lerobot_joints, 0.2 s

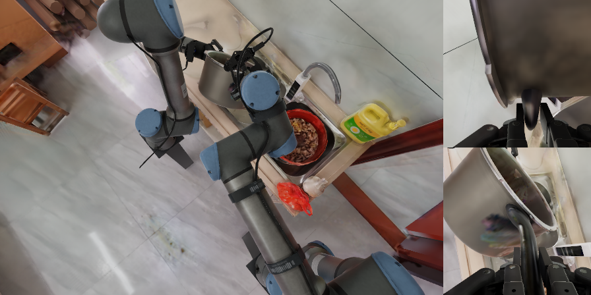R joints -12 -97 -81 -65 74 -7, 338 192 1136, 37 37 -85, 93 -22 30, 21. L joints -33 -115 -116 -135 31 -130, 457 437 882, 45 -89 5, -61 -34 -72, 19. Camera 27 -29 1819, 14 17 -97, 76 -65 0
{"right_j1.pos": -11.5, "right_j2.pos": -97.2, "right_j3.pos": -81.0, "right_j4.pos": -64.7, "right_j5.pos": 73.7, "right_j6.pos": -7.3, "right_grip.pos": 23, "left_j1.pos": -33.0, "left_j2.pos": -114.5, "left_j3.pos": -116.4, "left_j4.pos": -135.1, "left_j5.pos": 30.6, "left_j6.pos": -129.8, "left_grip.pos": 22}

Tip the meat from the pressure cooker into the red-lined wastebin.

{"right_j1.pos": -11.0, "right_j2.pos": -97.3, "right_j3.pos": -83.2, "right_j4.pos": -60.7, "right_j5.pos": 72.7, "right_j6.pos": -9.6, "right_grip.pos": 0, "left_j1.pos": -31.1, "left_j2.pos": -114.3, "left_j3.pos": -116.0, "left_j4.pos": -135.7, "left_j5.pos": 30.4, "left_j6.pos": -127.6, "left_grip.pos": 0}
